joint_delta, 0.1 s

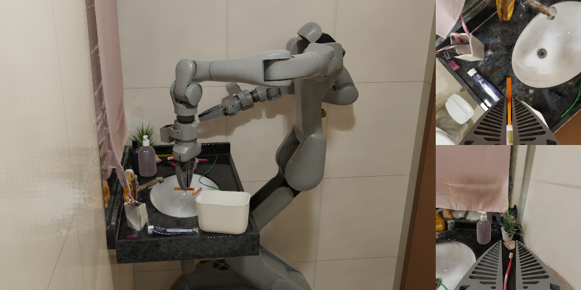R joints -146 3 10 -167 -1 -36 9, 390 -278 213, 93 -3 -37, 1 -100 9, 24. L joints -18 60 106 -98 -76 79 -22, 490 299 146, 2 -8 -100, -65 -76 5, 7. Camera 534 1786 836, -10 -93 -34, -99 10 0

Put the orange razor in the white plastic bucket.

R500500500500500500500501 L406495594540194502772493
